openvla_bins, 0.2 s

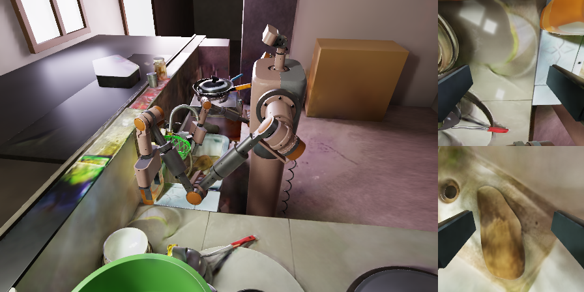R -168 22 1613, -34 89 32, -45 -45 77, 78. L -254 167 1025, -1 83 56, 16 -55 82, 78. Camera 1059, 0 -83 -56

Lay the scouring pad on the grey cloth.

123 171 122 132 101 120 255 128 128 128 128 128 128 255
